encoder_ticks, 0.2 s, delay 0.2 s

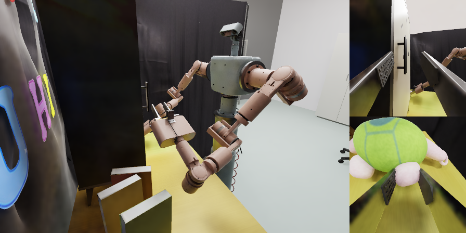R joints -69 57 44 -88 -12 50 68, 592 -414 65, 80 -14 -58, -17 -99 1, 38. L joints -128 -98 54 -56 89 -103 -92, 533 223 504, 16 -87 47, -98 -18 0, 48. Camera 718 923 724, -32 -88 -34, -94 34 0
1267,2696,2548,1052,1916,2612,2821,38,594,929,2667,1409,3066,871,1001,48

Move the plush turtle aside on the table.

1273,2670,2546,981,1945,2666,2808,0,594,929,2667,1409,3066,871,1002,47
